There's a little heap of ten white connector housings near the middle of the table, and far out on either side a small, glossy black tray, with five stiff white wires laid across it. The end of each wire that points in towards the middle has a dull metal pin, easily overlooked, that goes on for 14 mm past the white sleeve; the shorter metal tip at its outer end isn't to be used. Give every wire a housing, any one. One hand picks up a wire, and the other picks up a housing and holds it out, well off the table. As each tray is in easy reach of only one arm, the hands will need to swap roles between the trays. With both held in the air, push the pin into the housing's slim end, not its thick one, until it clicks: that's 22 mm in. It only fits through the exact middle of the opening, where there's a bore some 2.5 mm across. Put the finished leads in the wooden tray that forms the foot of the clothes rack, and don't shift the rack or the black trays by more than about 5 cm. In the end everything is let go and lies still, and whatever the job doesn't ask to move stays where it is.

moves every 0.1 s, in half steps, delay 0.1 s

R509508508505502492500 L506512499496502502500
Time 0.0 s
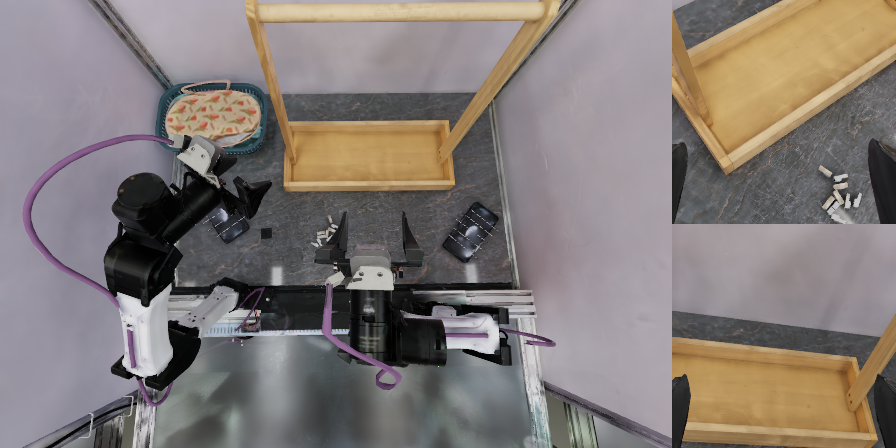C577 R518613282503494600597476496086 L462638310558528576581492442086

R516516515511504483500 L511524498493504503500
R542536534523510460500 L525560497486508507500
R568538554536514445500 L542588494478514512500
R594548573543516423500 L557616489474518519495
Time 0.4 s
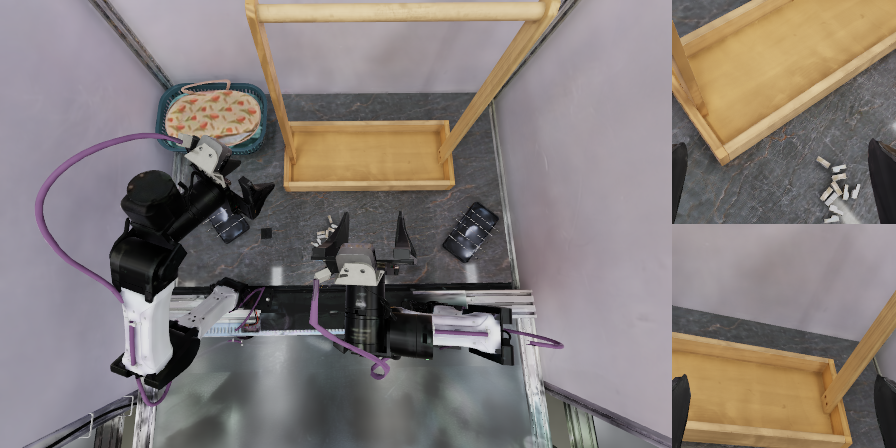C577 R520621285505491599592462492086 L464643311559534573580490441086

R602550581546514408500 L563628488471520522495
R599560579536506397500 L566640490471520526494
R587568576523500391500 L567644496473520530500
R577580562503490390500 L570644502477520532495
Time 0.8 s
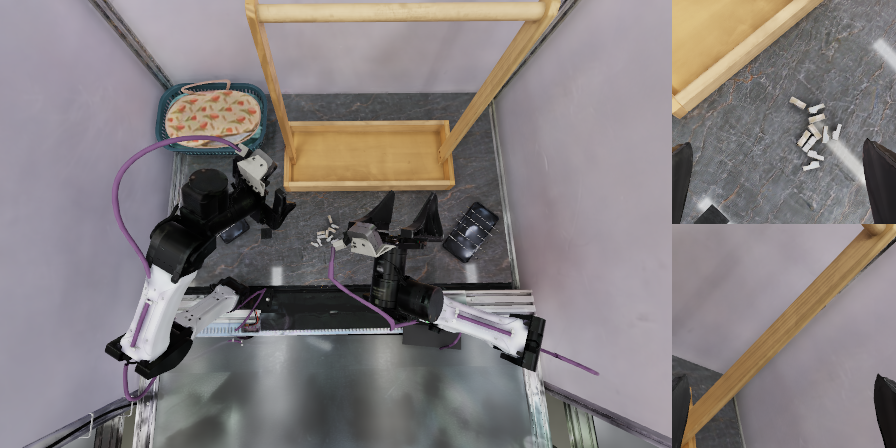C577 R537633297511474596567431474086 L473662307561551560574488434081

R571594553484484392500 L571644505478520534500
R568612542460480400500 L571642505482518536495
R569630537440480409500 L572640506484520535500
R569648537419484423500 L573640505488520537500
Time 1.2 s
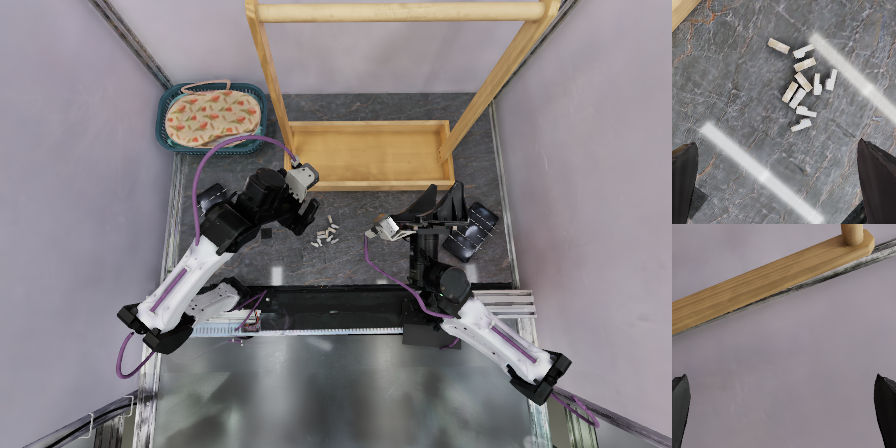C577 R559646306500477597517404477086 L485691305554574540568489428075

R571670537401486436500 L573642505489520538500
R577672524386490462500 L566636505492520535500
R583662508382496483500 L559630505494518532500
R584658488383502512490 L543608507499514523495
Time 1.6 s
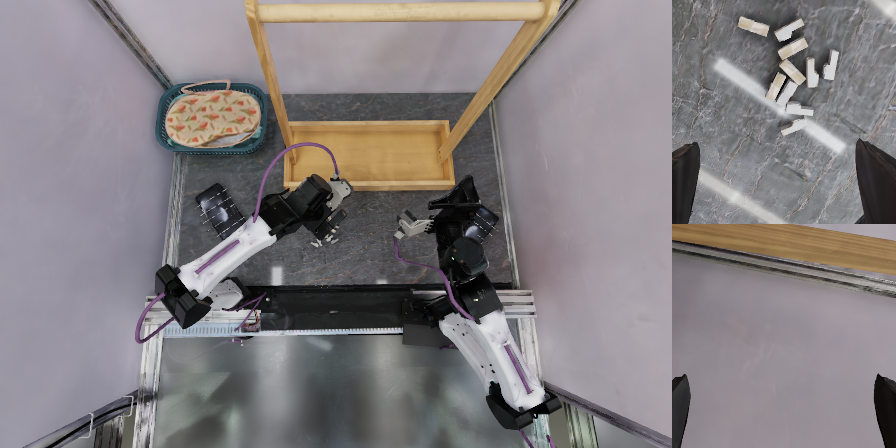C577 R576667312502522597486404522086 L495714303540588525562494422074

R583658471384510532490 L533586507502510516495
R582654458390520555487 L521554509506508506500
R578644453398528572493 L513532509506506502500
R569632452413536586490 L510516507506506499500
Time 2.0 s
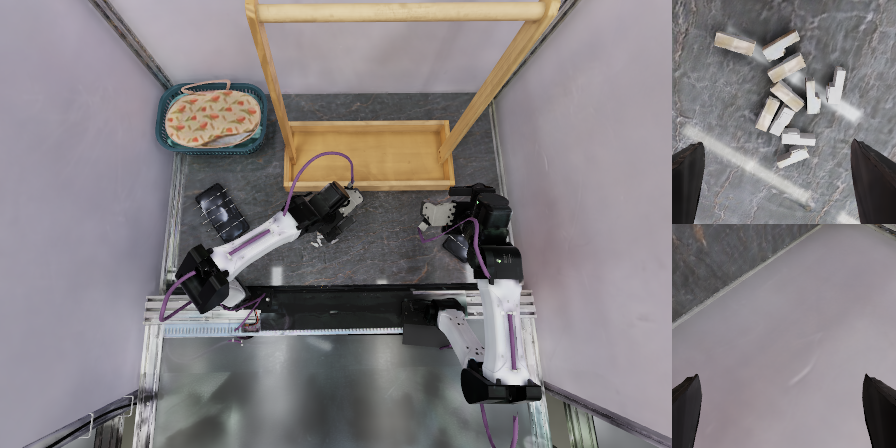C577 R592689312507569572498428570075 L499727303532592521560498420069

R563618455426542595494 L509508504506506499500
R547606464445544596492 L508506503504506501500
R535594472459544593495 L504506501503506502500
R514574483476534573495 L504506498502506501500
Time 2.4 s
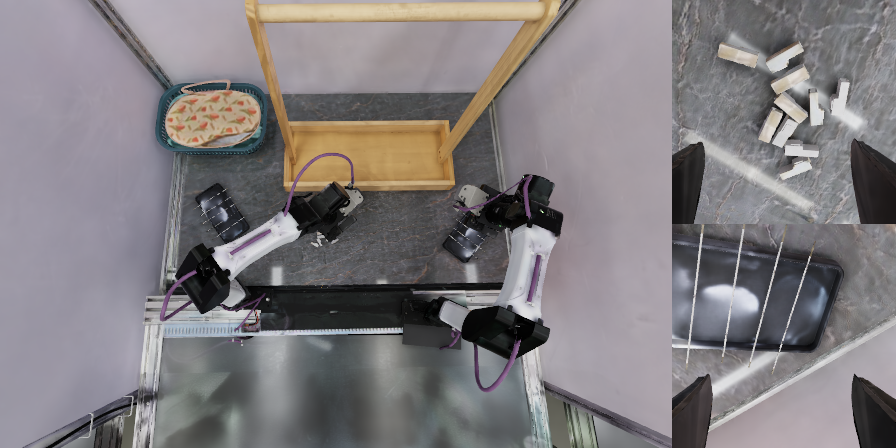C577 R610714305482593533544478587063 L500728304533591523560498420069

R503554492487526556500 L504506498501506503500
R491528503499514535500 L504506498501506503500
R486514507503506521500 L501506498
R486504507504504512500
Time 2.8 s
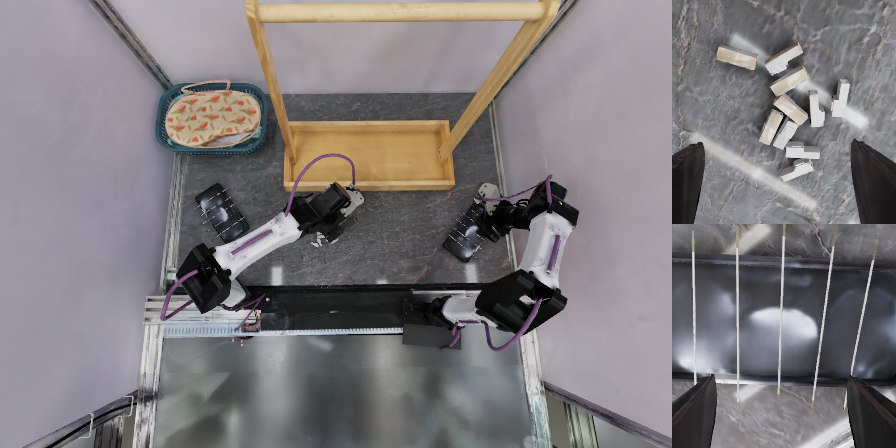C577 R614724303464589528559499581060 L500729304533591523559499419069

R488502504503504509500
R490502501502502508500
R490502501502502508500
R492500502503502507500
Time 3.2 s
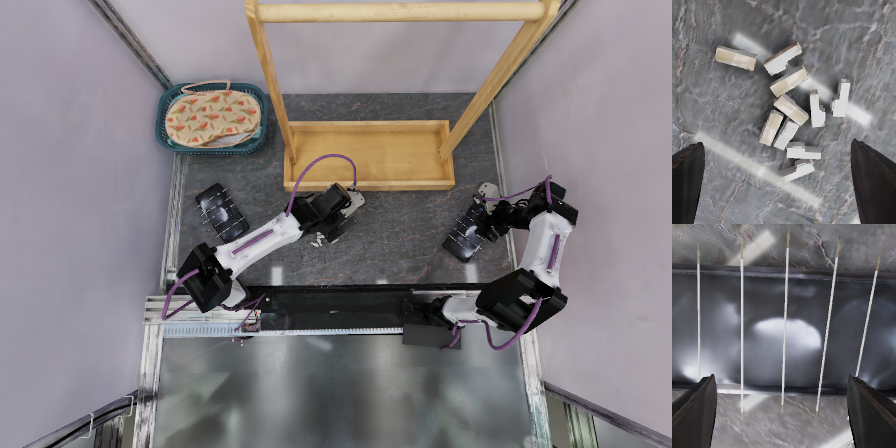C577 R613724303461588528559500581060 L500729304533592523557500418069

R493500500501502506500
R494502501
hold
hold
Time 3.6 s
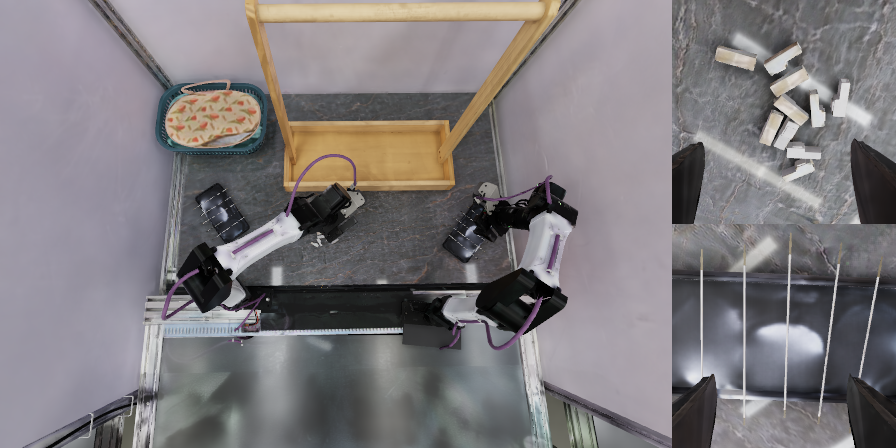C577 R612724304460587529559501580060 L500729304533592523557500418069

hold
hold
hold
R492510490500502500492 L489504495501510498488
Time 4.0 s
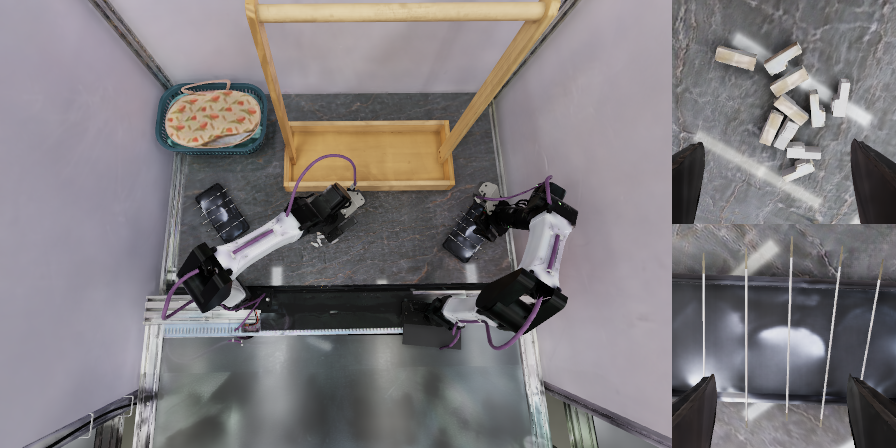C577 R612724304459587529560501580060 L500729304533592523557500418069

R483518479500504500492 L477510492499522497488
R464538460500510500479 L452526483503544492466
R454544453505512496484 L435530475503564485474
R458546461509512494480 L439530480507566478468
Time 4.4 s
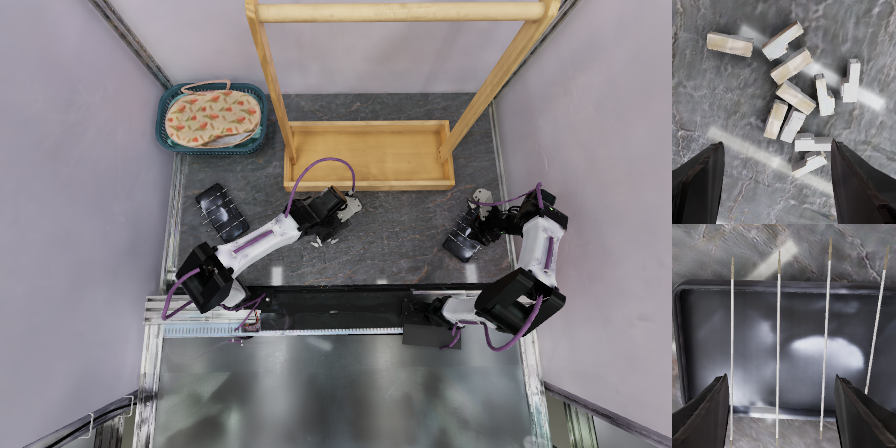C577 R608731298457586527562506578043 L495735302533593517548499412041

R469546475511510490490 L459526486510564473484
R489536502513506492493 L493522493511548476489
R500526514511502490500 L508516495509532479500
R509506523511500490500 L519498500506520483500
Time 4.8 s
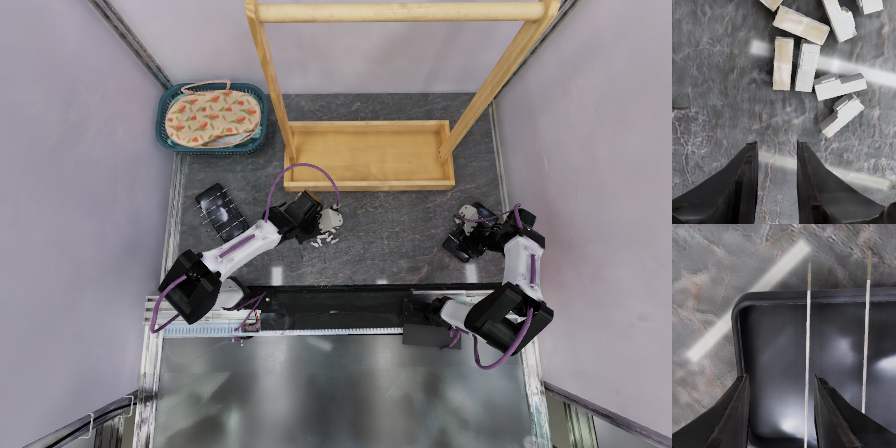C577 R601740290459586529567507574029 L485742299541591509526498403017

R507496522510500492500 L519490503505512484500
R503494514506498494500 L513488502503508488500
R501494510505498496500 L508490498501504491500
R498494506505496496500 L506490494498504492500
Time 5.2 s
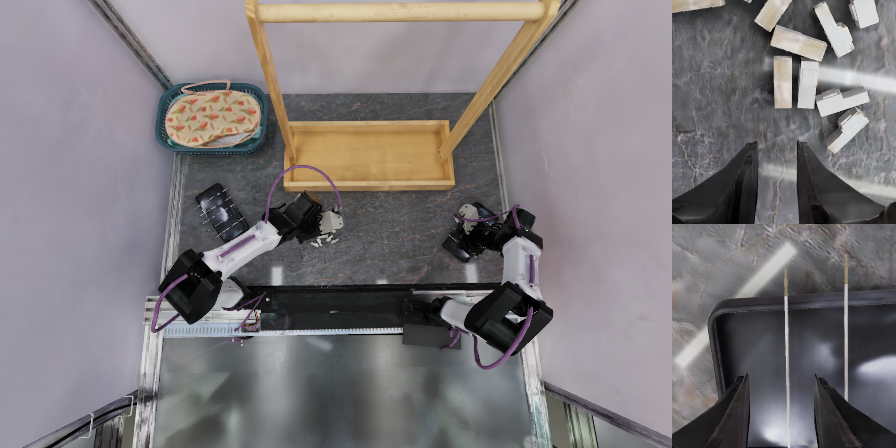C577 R603741292461586532568503573029 L487743300545589510521500402017

R498494506 L504492493497502493500
R498494506 L503492495497502493500
R499494504 L501492496
R501494503 L501494498
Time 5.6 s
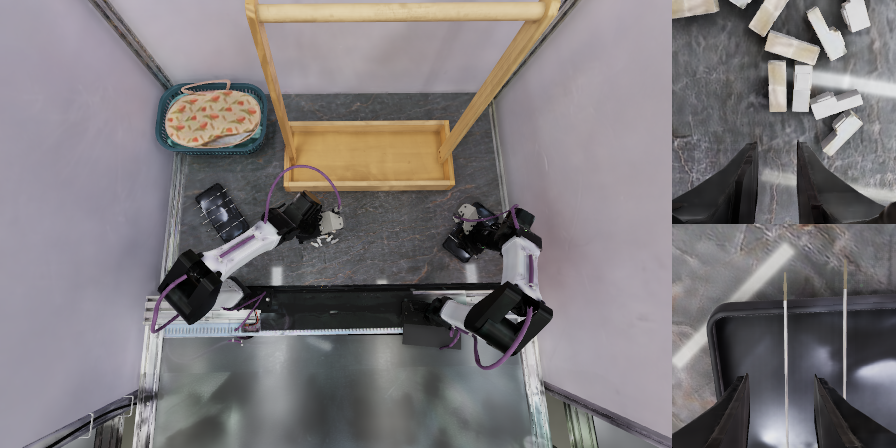C577 R602741293461586532567503574029 L487742299546588508520499402017

R502496501
hold
hold
hold
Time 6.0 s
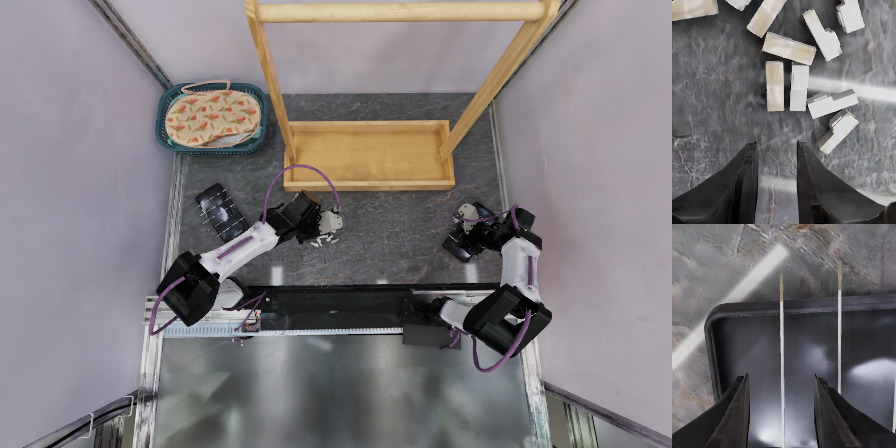C577 R602740293462586533567501574029 L488741299548587508519499402017

R500504500 L499504502
R499508502 L499508502
R496514502 L499516502
R496522502 L501522503
R496522502 L501524503
R498520503 L501524503
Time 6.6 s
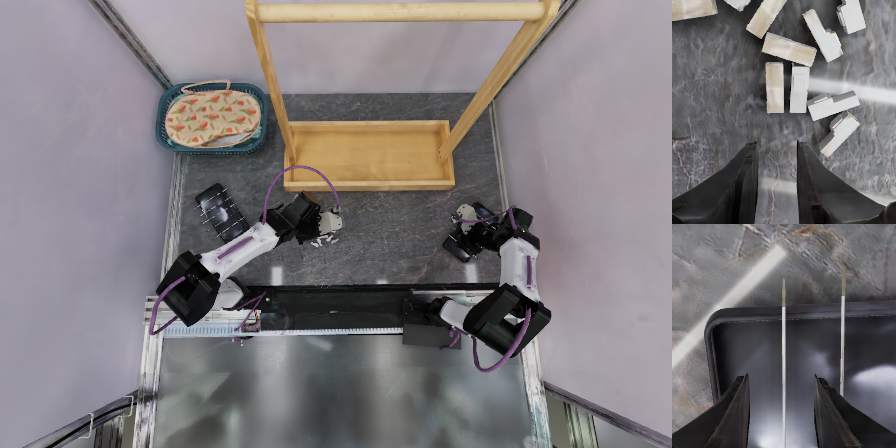C577 R602741293462586534566500575029 L488742299548587509519499402017

R499514504 L501522503
R501512503 L500520500
R500510500 L500516500
R499512497493502503500 L498514499
